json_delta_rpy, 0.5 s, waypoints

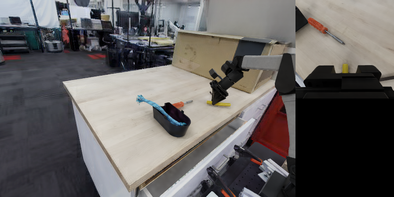R 422 -180 18, 40 37 -84, 63 -78 -4, 18. Camera 98 558 393, 69 -55 -48, -59 -80 8

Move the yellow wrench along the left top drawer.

{"arm": {"position": {"x": 9.2, "y": -12.9, "z": 12.0}, "rotation": {"roll": -1.1, "pitch": -0.6, "yaw": -25.6}, "grip": 0.00}}
